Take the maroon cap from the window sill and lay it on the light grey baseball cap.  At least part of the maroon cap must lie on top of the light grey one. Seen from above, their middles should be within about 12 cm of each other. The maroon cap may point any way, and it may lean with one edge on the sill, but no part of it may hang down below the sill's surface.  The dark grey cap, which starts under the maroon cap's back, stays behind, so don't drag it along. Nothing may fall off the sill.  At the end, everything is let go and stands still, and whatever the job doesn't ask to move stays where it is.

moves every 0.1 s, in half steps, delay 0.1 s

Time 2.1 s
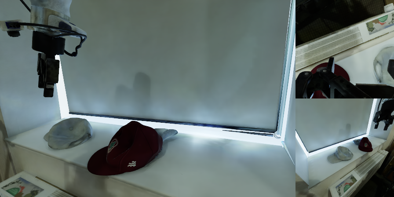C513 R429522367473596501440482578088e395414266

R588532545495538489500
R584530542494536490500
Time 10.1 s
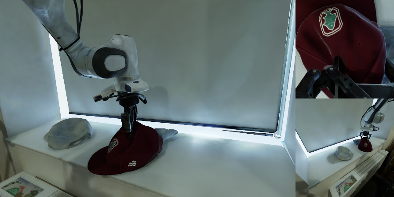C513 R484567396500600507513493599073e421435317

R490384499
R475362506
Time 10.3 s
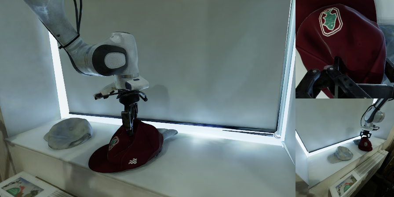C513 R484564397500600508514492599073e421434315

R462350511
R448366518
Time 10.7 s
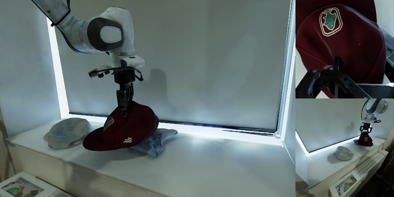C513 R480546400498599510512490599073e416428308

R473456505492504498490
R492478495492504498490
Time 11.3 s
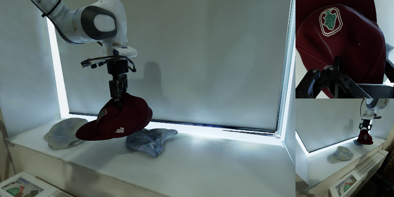C513 R475540401499600509512491599073e413425306

R497488499
R498492501
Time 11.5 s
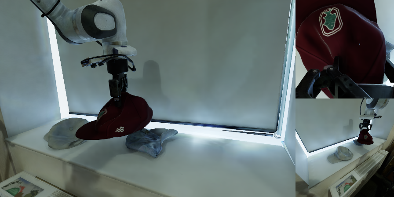C513 R475539401499600507513493599073e413425306

R500496500
hold
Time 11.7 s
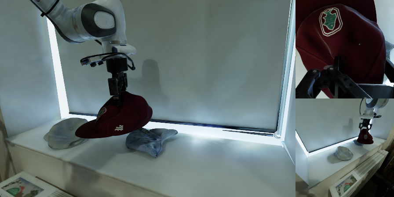C513 R475538401500600507514493599073e413425306

hold
hold
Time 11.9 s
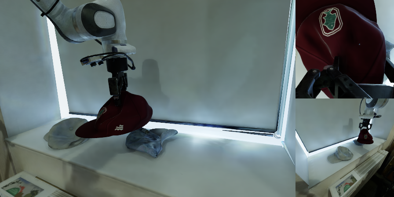C513 R475538401500600507514494599073e413425306

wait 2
R472498515
R446496530
R446496530
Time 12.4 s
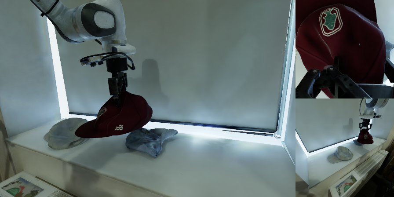C513 R474538402500600507514494599073e412425306

R434496538
R431494540499498498490
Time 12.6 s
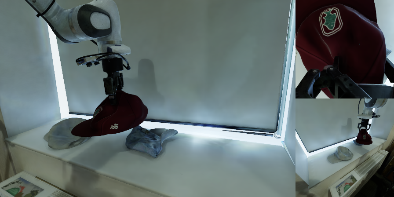C513 R469538405500600507514494599073e411425307

R424494544498498497490
R444494534
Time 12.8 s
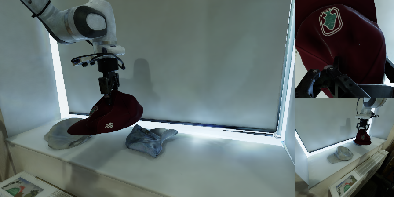C513 R464538407500600506513494599073e410425307

R442494535498498497490
R439496539497498495490
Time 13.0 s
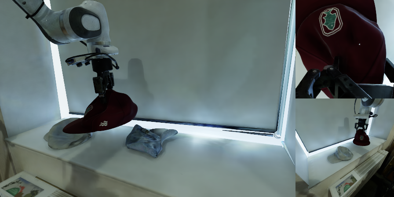C513 R458537411501600506512494599073e408425308

R432496546495496496490
R446498538
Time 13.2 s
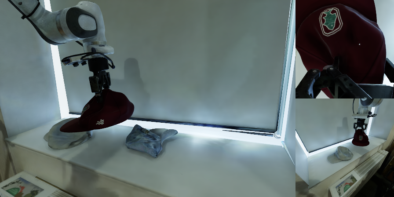C513 R454537412502600505511495599073e407425308

R443502544495498496490
R442506547497498495490
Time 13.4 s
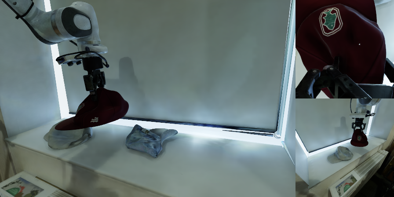C513 R449535415503600504510496599073e406425309

R433510555494496494490
R448512546495498496490
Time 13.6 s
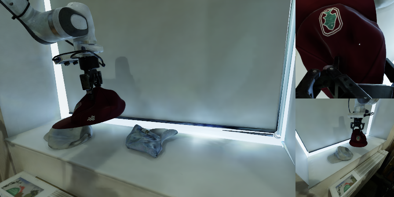C513 R445535417505600503510497599073e405426310

R446512549495498496490
R443512553495498496490
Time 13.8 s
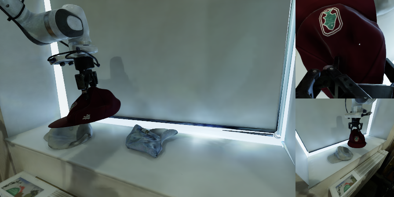C513 R439535420506600502509498600073e403427312

R432512558495496496490
R447514548
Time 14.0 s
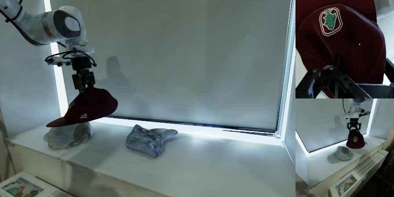C513 R435535423507600501508499600073e402428313

R444516550497496495490
R441518552495498496490
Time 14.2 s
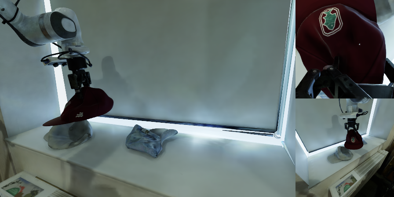C513 R430535426508600500507499600073e401429315

R430518559494498494490
R446516549495498496490
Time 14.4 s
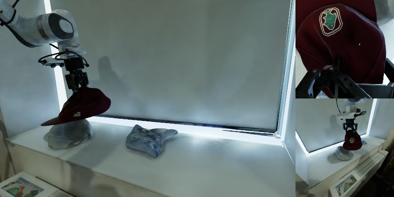C513 R426535428510600499506500600073e399430317

R442520551495496496490
R440522555495496496490
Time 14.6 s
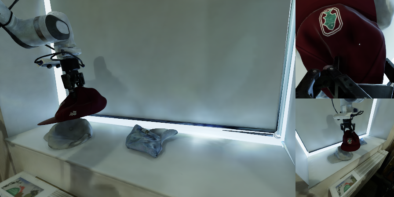C513 R421535432511599498505501600073e398432320

R431524560495496496490
R446522549
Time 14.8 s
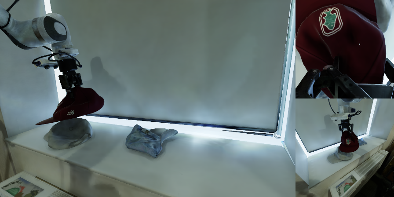C513 R416536434512599497504502600073e396434322

R441528552495498496490
R439532553495498496490
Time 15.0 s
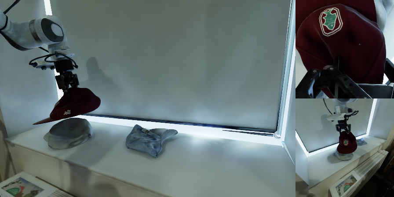C513 R411536437514599497504503600073e395436325

R429536560495496496490
R444534550
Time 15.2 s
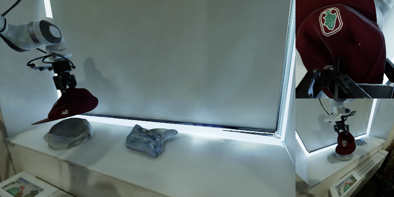C513 R407537440515599496503504600073e393438327

R442542551495496496490
R442548551495496496490
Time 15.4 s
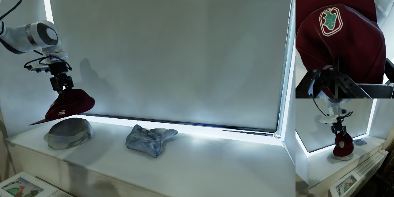C513 R402539443516599495502505600073e391442330

R435556556495496496490
R449548547
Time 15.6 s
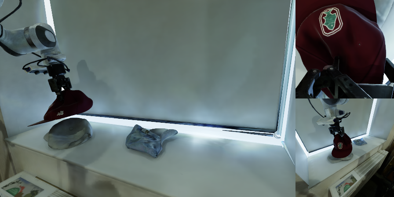C513 R398541445518598494501506600073e389445333

R456558543
R466560537497498499490
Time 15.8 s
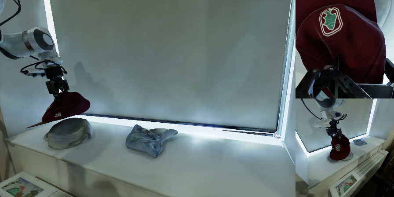C513 R394544448519598494500507600073e387449336

R471560534
R473558528497498499490
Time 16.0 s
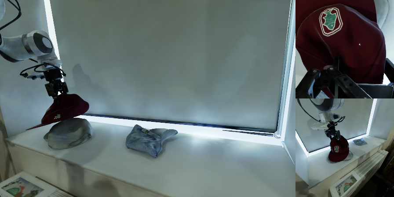C513 R391547450519598493500507600073e386452338

R477548523
R483544518
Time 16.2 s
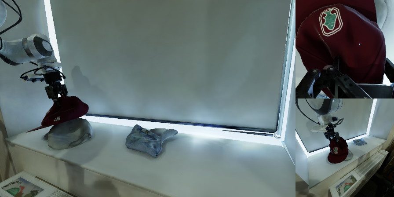C513 R389550452520598493500507600073e385456340

R488540514
R493538511
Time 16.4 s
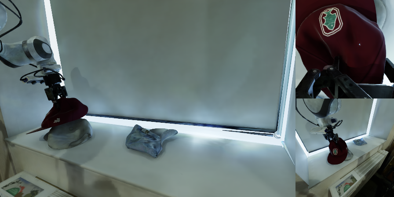C513 R389552452521598493500507600073e385458341

R494538509
R494538509
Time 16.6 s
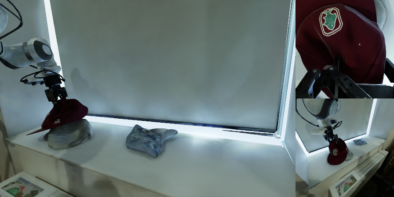C513 R388553452521598493500508600073e385459341

R494538509
R492538510
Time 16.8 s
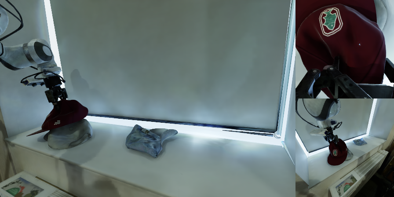C513 R388554452521597492500508600073e385460342

R492532510
R492528510
